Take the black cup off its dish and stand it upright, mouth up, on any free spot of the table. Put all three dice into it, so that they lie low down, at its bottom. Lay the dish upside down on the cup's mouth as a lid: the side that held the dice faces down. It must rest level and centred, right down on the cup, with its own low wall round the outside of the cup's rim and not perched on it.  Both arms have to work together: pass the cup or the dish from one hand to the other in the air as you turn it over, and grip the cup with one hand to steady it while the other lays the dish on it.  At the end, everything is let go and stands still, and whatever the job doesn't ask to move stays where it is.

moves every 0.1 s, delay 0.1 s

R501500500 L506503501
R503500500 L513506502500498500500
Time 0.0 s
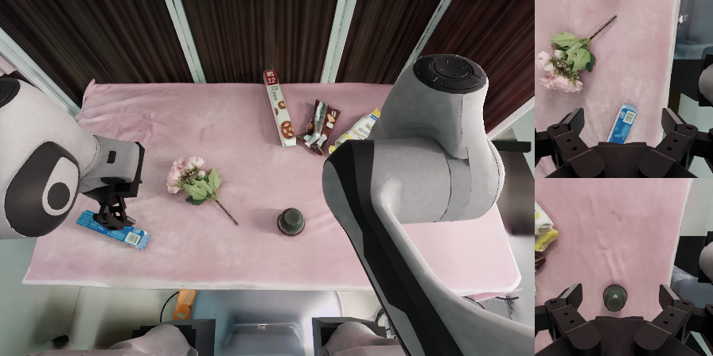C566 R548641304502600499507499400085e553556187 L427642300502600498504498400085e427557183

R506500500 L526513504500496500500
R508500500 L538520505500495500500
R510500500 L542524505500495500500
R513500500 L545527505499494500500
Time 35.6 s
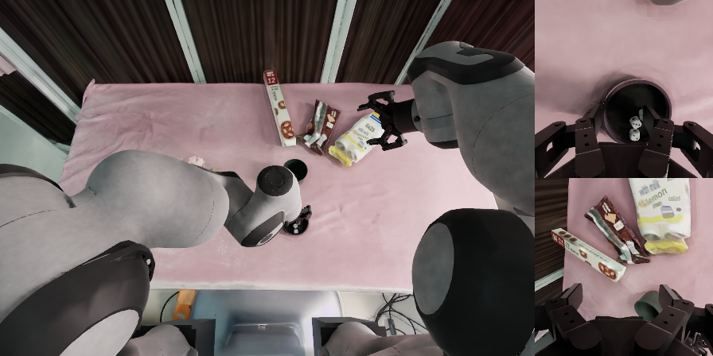C566 R561665362445576534533557425085e555553250 L512710308512599502598488513047e449562259

L511463481499500508500
L515461479499500509500
L513465482499499508500
L509471486500499507500
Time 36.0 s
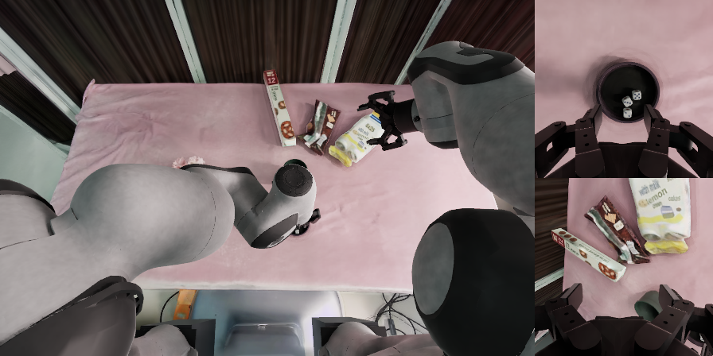C566 R561665362445576534533557425085e555553250 L517702302504600500599496512047e449559252

L503480492500499505500
L498487496500500503500
L495490498
L495492499
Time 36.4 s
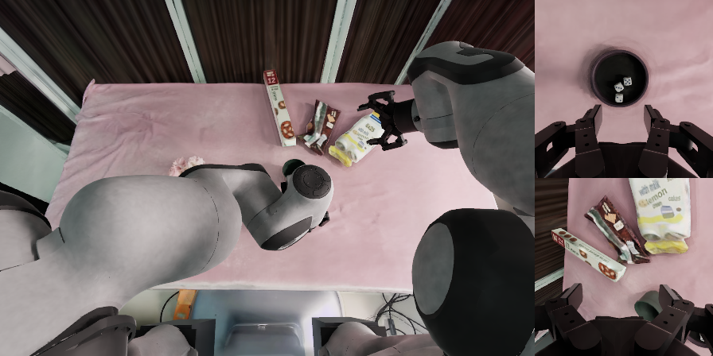C566 R561665362445576534533557425085e555553250 L519699300502600499599499513047e450557249

L495492499
L495491499
L496492500
L497493500
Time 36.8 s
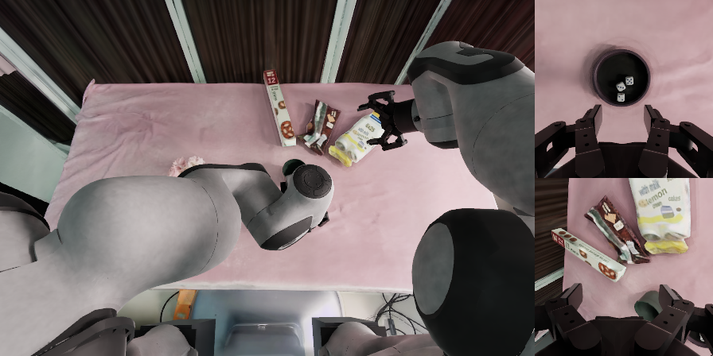C566 R561665362445576534533557425085e555553250 L518698300501600499599500513047e449557249

L498495499
L498498499
L498501498
L498502498
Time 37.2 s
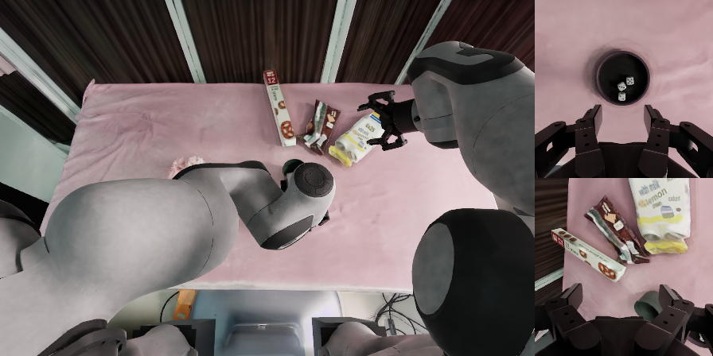C566 R561665362445576534533557425085e555553250 L518696300500600500599500512047e449556247

L498502498
L499502498
hold
hold
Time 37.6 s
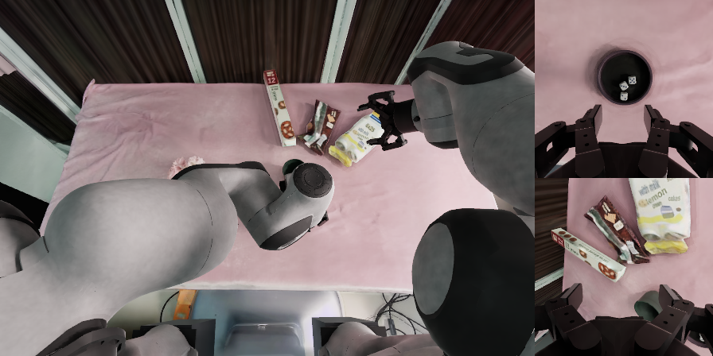C566 R561665362445576534533557425085e555553250 L518696300500600499599500513047e449556247

hold
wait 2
L501501502501503499472
L502501503501507499472
L502503504500515500476
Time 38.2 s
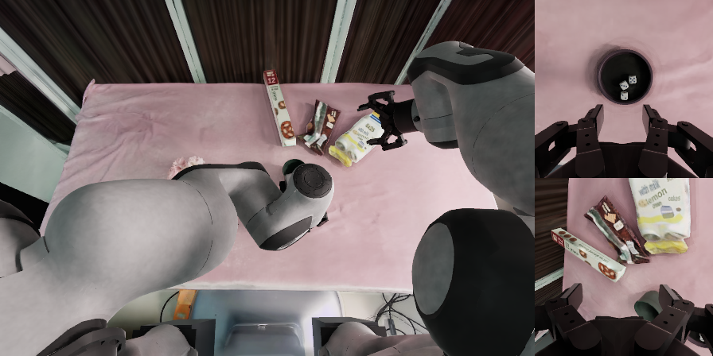C566 R561665362445576534533557425085e555553250 L518696300500600500599500511034e449556247

L502504506500521500485
L502505508500524500495
L503507509500526500500
L504508510500527500500
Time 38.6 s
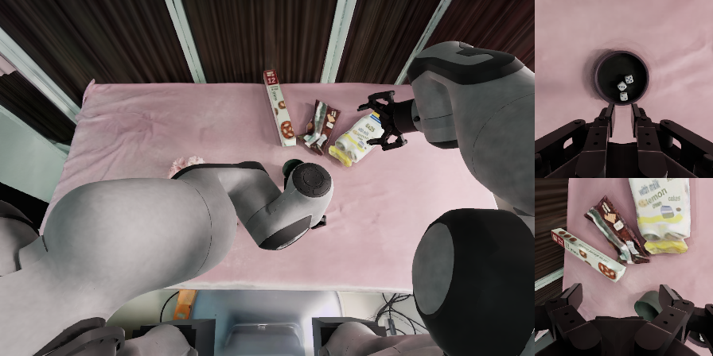C566 R561665362445576534533557425085e555553250 L517696300500600500599500489020e448556248

L505510511500527500500
L507511512500527500500
L509511513500527500500
L510512513500527499500
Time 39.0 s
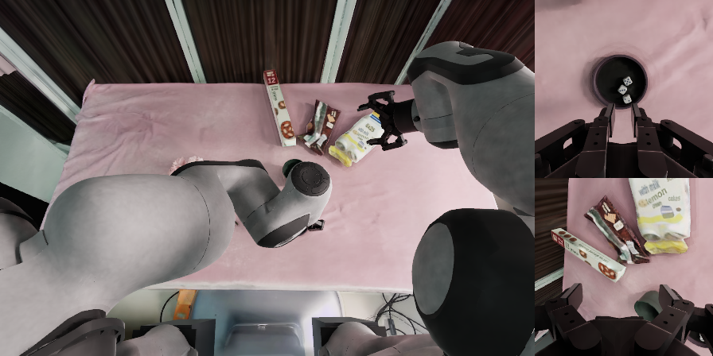C566 R561665362445576534533557425085e555553250 L517697301499600500594501466020e448557249

L510512513499528499500
L510512513499528499500
L509512513499528499500
L509512513500527499500
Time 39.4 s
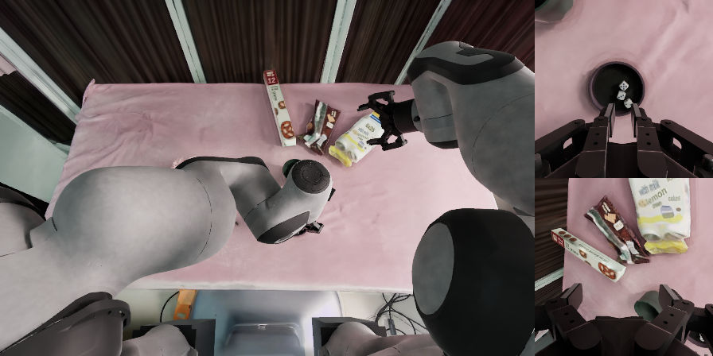C566 R561665362445576534533557425085e555553250 L517698303499600500582500442020e448558251

L509512513500527500500
L509515512500520500500
L510516510499514499500
L509518508499509499500
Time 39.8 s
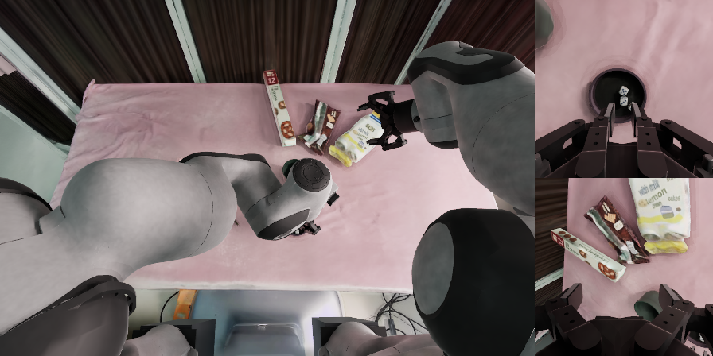C566 R561665362445576534533557425085e555553250 L518700305499600500565501424020e448559254

L508517508499507499500
L508517508500505499500
L507517508500503499500
L507516508
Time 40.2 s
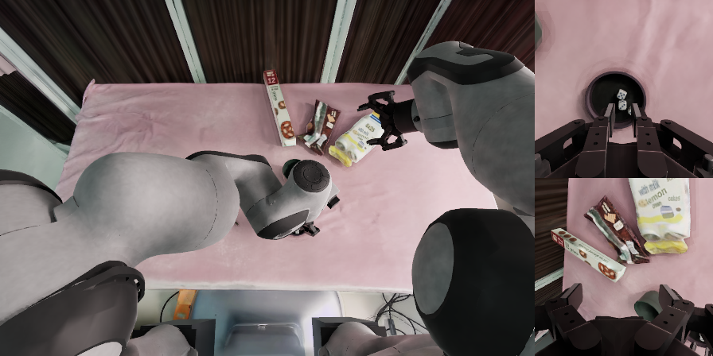C566 R561665362445576534533557425085e555553250 L518703305500600500561500421020e449560257

L506514509
L506512509
L506510509
L505508509
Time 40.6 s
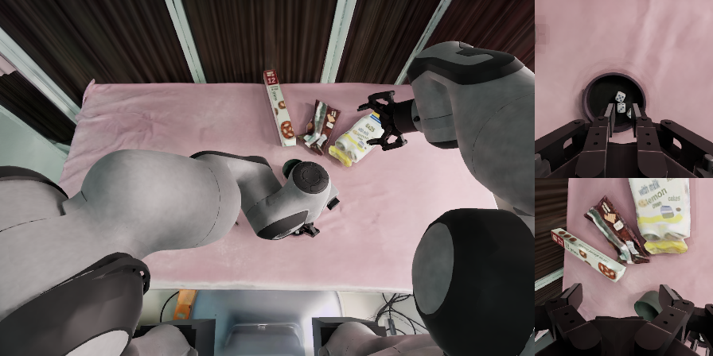C566 R561665362445576534533557425085e555553250 L518705305500600499561500421020e449561258

L505508509
L505508509
L505508507
L505506504
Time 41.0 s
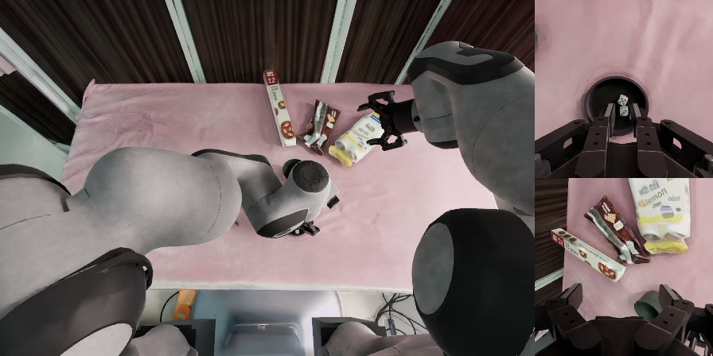C566 R561665362445576534533557425085e555553250 L519705306500600500560500420020e450562259

L504504501
L503501499
L501499499
L500497499
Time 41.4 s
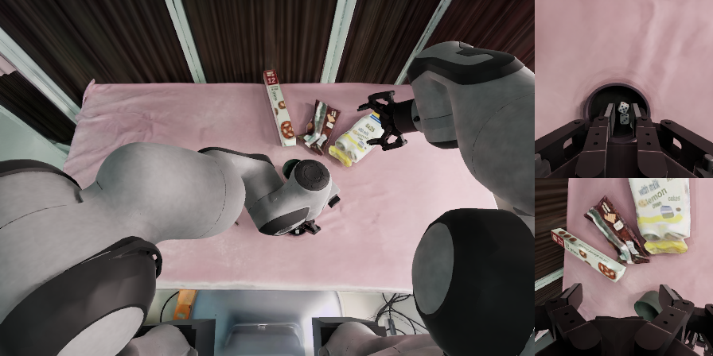C566 R561665362445576534533557425085e555553250 L520707307500600499560499420020e451564261

L499497500
L498497500
L497498500
L497498500
L498498500
L498497499
L498497499
L499501500
L499504500
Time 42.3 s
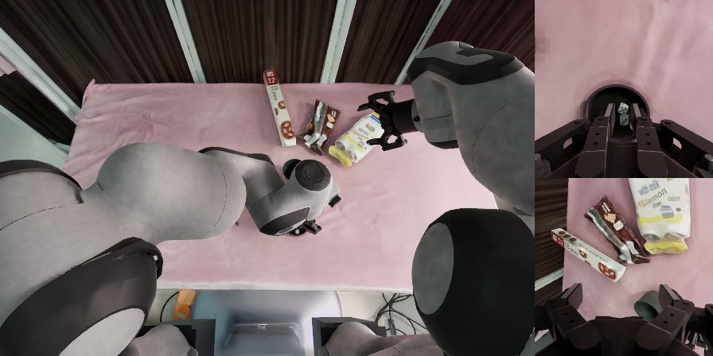C566 R561665362445576534533557425085e555553250 L520707307500600500561500420020e451564261

L499508500
L500511500
L501510499
L502510498
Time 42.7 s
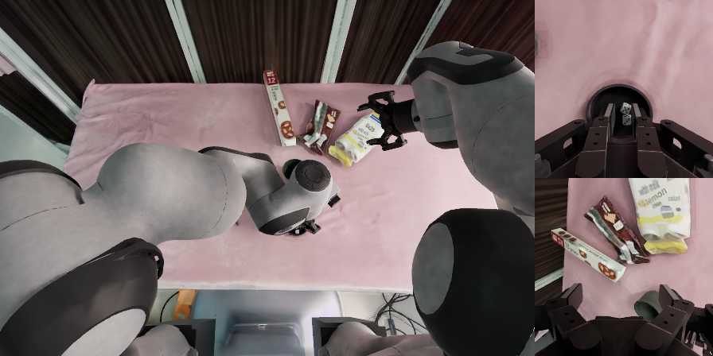C566 R561665362445576534533557425085e555553250 L519707308500600501560501420020e451564261

L502509498
L505509500
L507509502
L507509502
L507509503
